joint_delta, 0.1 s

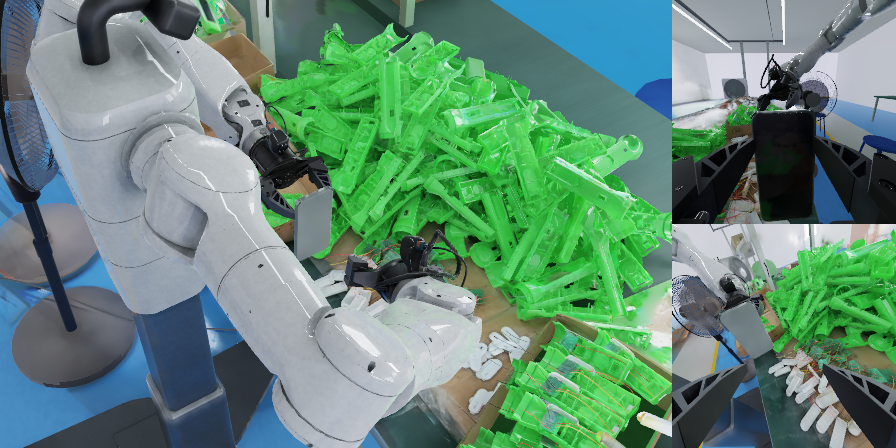R joints -25 1 -16 -113 66 -5 38, 294 -174 205, 24 85 -46, 87 -40 -29, 89. L joints 28 -33 26 -99 -57 -42 -31, 268 4 208, -1 -100 -4, -100 1 0, 74. Camera -205 -829 1141, 37 59 -71, 85 -53 0

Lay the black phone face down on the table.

R407398561603492368567501 L500500500500500500500460
